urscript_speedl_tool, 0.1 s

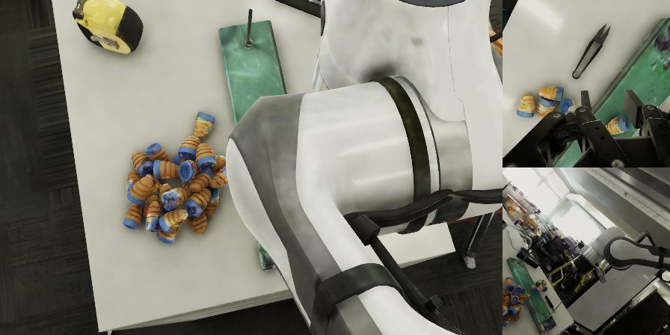R 95 603 185, 0 100 -1, -69 -1 -73, 39. Camera 700, 0 97 26, 100 0 0

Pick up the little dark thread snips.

speedl(in_tool([0.053, -0.043, 0.145, 0.02, 0.00, 1.48]), a=5)
rq_move(141)
